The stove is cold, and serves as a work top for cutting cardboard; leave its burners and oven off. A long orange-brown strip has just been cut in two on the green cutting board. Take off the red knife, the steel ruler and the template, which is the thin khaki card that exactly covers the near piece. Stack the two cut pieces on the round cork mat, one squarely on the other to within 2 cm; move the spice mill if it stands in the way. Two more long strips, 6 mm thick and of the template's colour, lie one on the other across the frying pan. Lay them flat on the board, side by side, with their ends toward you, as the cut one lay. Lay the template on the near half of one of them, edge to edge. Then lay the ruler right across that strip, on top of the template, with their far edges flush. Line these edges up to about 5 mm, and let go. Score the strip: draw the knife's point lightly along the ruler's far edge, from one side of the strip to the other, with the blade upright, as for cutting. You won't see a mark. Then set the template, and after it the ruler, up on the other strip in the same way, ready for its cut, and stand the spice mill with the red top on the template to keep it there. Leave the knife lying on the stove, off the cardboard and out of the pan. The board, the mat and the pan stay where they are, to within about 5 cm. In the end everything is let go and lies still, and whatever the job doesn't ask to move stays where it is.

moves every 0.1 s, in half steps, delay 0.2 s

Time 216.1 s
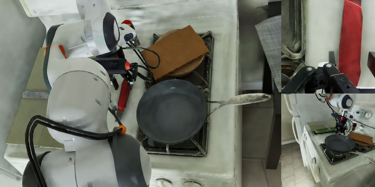C557 R417722383496597475401500516048e434628284

R496522502
R498520503
R498514503
R498512503
R496508505
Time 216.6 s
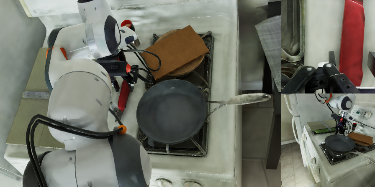C557 R417724383496597475401500517048e434628284

R496508505
R496508505506500499460
R499506502504498501460
R498502499503498500460
R500498497503498500464
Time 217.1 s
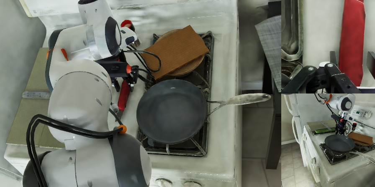C557 R417725384496597476401500517036e434628284

R500496497501498498468
R501496496500498500468
R501498496500498500468
R504496498
R503496500
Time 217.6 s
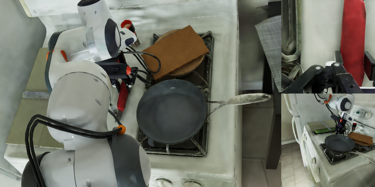C557 R416725383496597477401499516033e433627284

R503498500
hold
hold
hold
hold
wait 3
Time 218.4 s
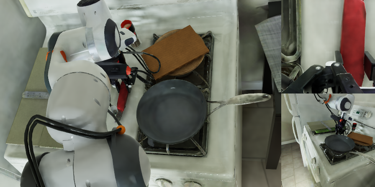C557 R416725383496597477401499516033e433627283

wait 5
R500486500
R500472500
R500436500
R501406498
R501380496
R499366494
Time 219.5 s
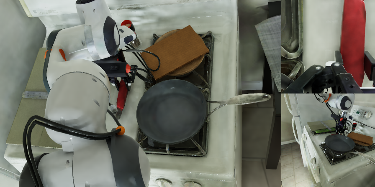C557 R417720384496598478401499516033e434625282

R491368495500502497490
R481374498501502496490
R453396498510506487490
R426414500519508479490
R410434498524510473490
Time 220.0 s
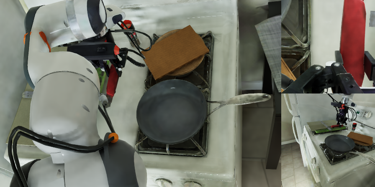C557 R414694384498598483401500515033e431619277

R404448498528512468490
R417462498527512473490
R426468500528512474490
R432468502529512472490
R439468503528512474490
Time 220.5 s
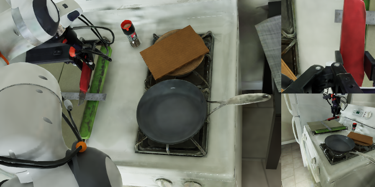C557 R396683384514599499403514520033e424614271

R433466504530512475490
R429462503531512474490
R435464505530512475490
R434466506534508473490
R433464511537504473490
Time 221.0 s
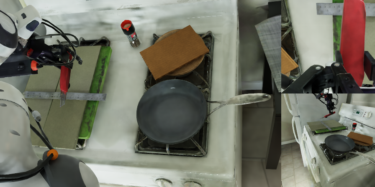C557 R384677383529595513407524526033e417612266

R447474512539494473490
R463486511539486473490
R484498508538480471490
R499504504537476473490
R506506499537472473490
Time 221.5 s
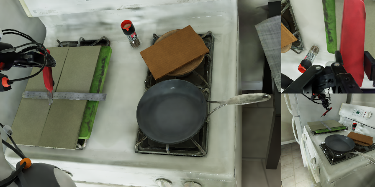C557 R372673385543583537410535526033e412611261

R507506495535470474490
R505506491534470473490
R503504490534468473490
R500504490535468474490
R499504492534468476490
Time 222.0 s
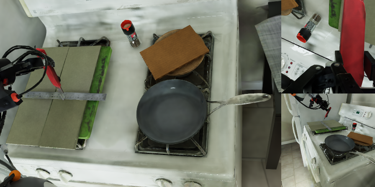C557 R372674387547560565414549516033e413606254

R499506492534468476490
R498504493533466478490
R495504493533466478490
R494504495532468479490
R494512495526474483490
